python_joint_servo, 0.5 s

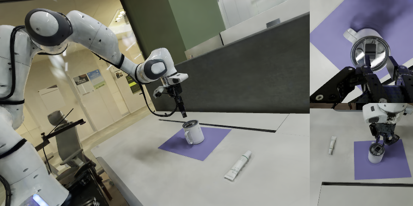R joints -12 39 7 -101 -5 140 35, 660 -61 164, 2 1 -100, 62 78 2, 33. Camera 169 -671 429, 49 85 -19, 76 -53 -39
arm.servo_j([-0.209, 0.686, 0.129, -1.771, -0.086, 2.452, 0.611])
arm.gripper.move(0.033)

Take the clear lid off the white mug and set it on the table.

arm.servo_j([-0.210, 0.689, 0.126, -1.758, -0.098, 2.429, 0.630])
